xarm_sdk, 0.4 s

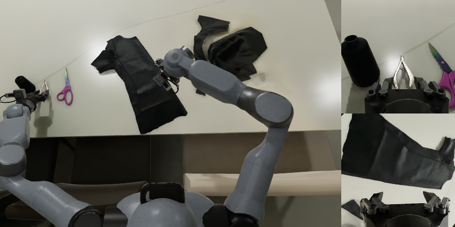R 649 1 237, 44 18 -88, 58 69 44, 88. L 693 643 28, 77 2 -64, 3 -100 1, 46. Camera -15 -19 1259, 41 0 -91, -2 -100 -1
right.set_servo_cartesian([649.4, 1.3, 237.4, 153.5, 11.4, 134.2])
right.set_gripper_position(835)
left.set_servo_cartesian([692.7, 643.3, 28.5, 179.2, -49.9, 2.6])
left.set_gripper_position(440)

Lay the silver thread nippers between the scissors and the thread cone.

right.set_servo_cartesian([649.5, 1.4, 237.5, 153.5, 11.4, 134.2])
right.set_gripper_position(850)
left.set_servo_cartesian([694.1, 644.0, 21.0, 180.3, -49.8, 1.4])
left.set_gripper_position(13)
